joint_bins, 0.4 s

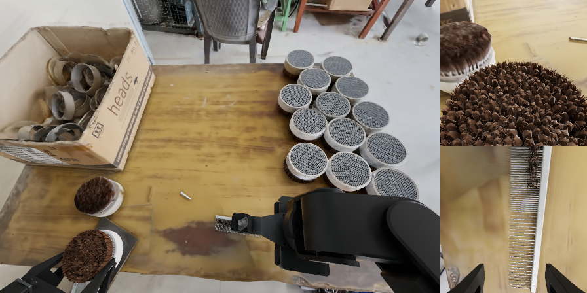R joints -44 19 50 -59 -36 58 77, 463 -125 41, -4 6 -100, 100 -7 -4, 48. L joints -8 -18 -5 91 16 -9 -16, 409 234 40, 88 -23 -42, -26 -97 0, 76. Camera 444 -28 443, 46 8 -89, 6 -100 -6

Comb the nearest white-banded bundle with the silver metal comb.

127 130 136 128 125 123 124 128 128 128 128 128 128 128 128 153
